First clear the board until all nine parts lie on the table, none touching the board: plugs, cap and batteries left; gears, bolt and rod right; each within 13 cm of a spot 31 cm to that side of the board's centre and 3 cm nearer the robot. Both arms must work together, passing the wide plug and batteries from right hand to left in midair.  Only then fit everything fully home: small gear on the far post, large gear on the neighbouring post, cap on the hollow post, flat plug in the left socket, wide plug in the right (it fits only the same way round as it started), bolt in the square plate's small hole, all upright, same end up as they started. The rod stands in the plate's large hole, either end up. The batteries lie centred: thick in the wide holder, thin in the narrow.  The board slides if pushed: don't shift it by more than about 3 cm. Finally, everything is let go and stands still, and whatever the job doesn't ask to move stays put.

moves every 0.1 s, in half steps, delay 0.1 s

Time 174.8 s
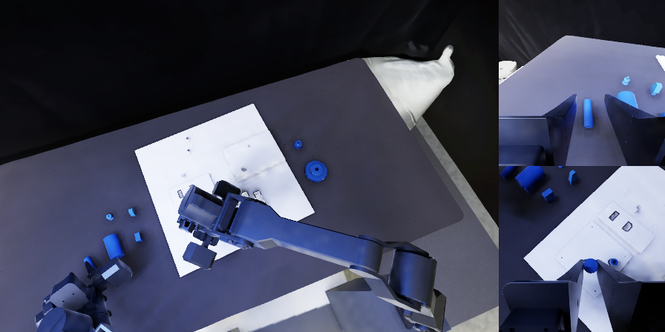C567 R470680288452586518536501593013 L403681263442545568577501564034

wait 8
R499508502
R500514500
R503520499
R503518499
R500514500
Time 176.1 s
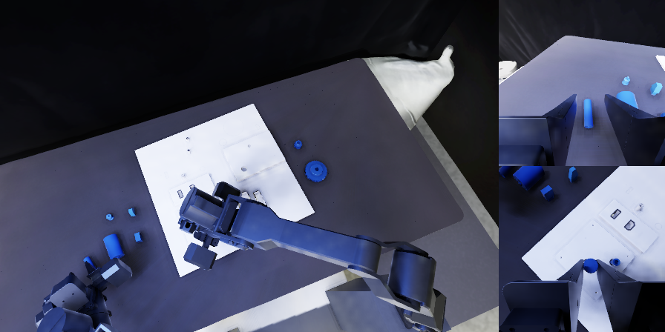C567 R470682288452586518536501593013 L402681263442545568577501564034

R500514500
R500516500
R503516499
R503514499
R501510498
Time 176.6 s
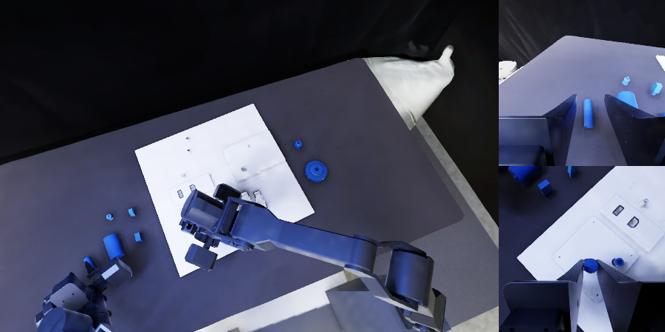C567 R470685288452586518536501593013 L402681263442545568577501564034

R502506501
R502504501
R502504501
R501506498
R502508501
R500508500
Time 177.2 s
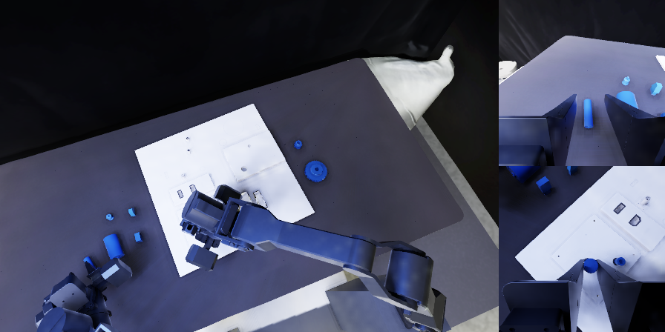C567 R470686288452586518536501593013 L402681263442545568577501564034

R500508500
R500508500
R502510501
R502510501
R501510498
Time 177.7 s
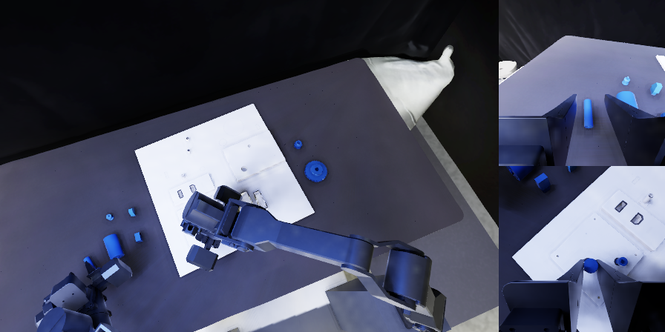C567 R470688288452586518536501593013 L402681263442545568577501564034

R500510500
R500510500
R500508500
R500506500
R500504500
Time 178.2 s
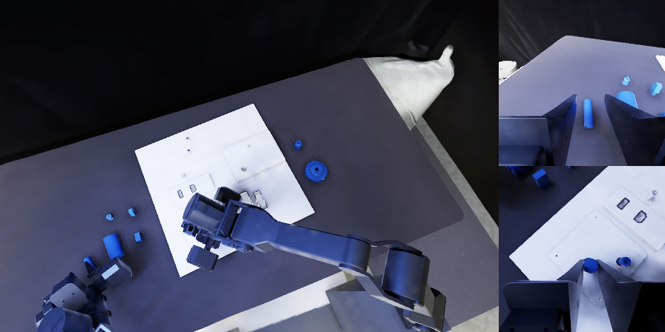C567 R470689288452586518536501593013 L402681263442545568577501564034

R501504498
hold
R501504498
R502504501
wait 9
R500498500500500500516
R500500500500500500516
R500502500500500500510
R498496499
R500494500
